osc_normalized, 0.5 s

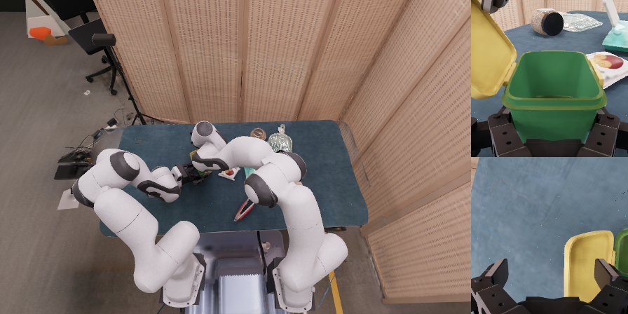R 597 245 134, 34 23 -91, -75 -52 -41, 85. L 510 215 24, 56 -77 -29, -81 -59 -2, 62. Camera -147 33 1242, 53 0 -85, 4 -100 2

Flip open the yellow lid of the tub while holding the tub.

[-0.140, -0.257, 0.246, -0.087, 0.127, 0.001, -1.00, 0.006, 0.004, 0.001, -0.009, -0.007, 0.002, -0.99]
